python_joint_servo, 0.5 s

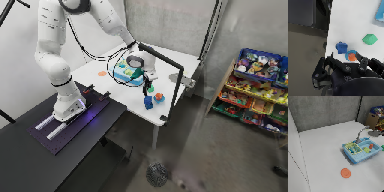R joints -12 27 -33 -129 28 149 14, 360 -390 176, 0 0 -100, 99 17 0, 87. Camera -265 -733 848, 60 36 -71, 51 -86 -1
arm.servo_j([-0.205, 0.478, -0.583, -2.255, 0.496, 2.600, 0.241])
arm.gripper.move(0.087)

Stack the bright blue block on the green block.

arm.servo_j([-0.286, 0.616, -0.479, -2.201, 0.610, 2.680, 0.139])
arm.gripper.move(0.088)
